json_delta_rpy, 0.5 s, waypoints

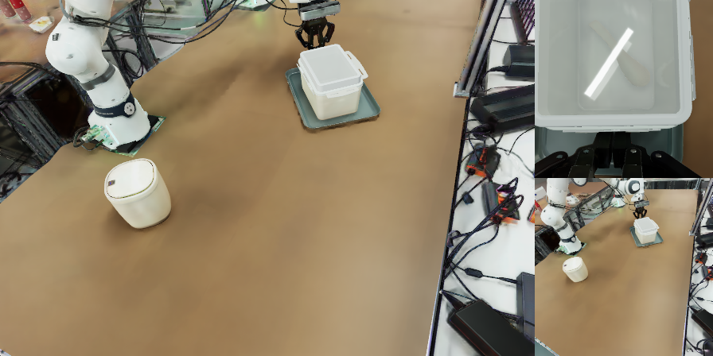R 509 451 93, 12 -17 -98, -80 -60 1, 1. Camera 879 -584 743, -35 56 -75, 90 41 -12

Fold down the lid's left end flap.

{"arm": {"position": {"x": -5.6, "y": 8.8, "z": 30.2}, "rotation": {"roll": -0.3, "pitch": -0.3, "yaw": -0.1}}}
